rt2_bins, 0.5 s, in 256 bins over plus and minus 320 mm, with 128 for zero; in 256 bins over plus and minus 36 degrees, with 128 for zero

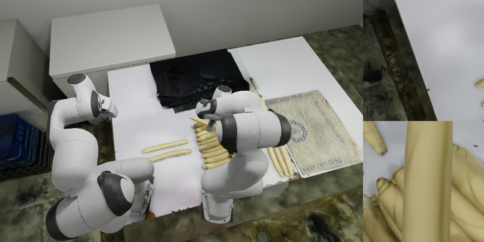R 380 -176 136, -22 7 -97, 93 -29 -23, 29. L 263 414 337, -4 3 -100, -2 -100 -3, 78. Camera -174 -14 1209, 46 2 -89, 8 -100 2

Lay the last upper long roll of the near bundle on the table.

0 117 184 124 129 127 189 162 128 128 128 128 128 128 1
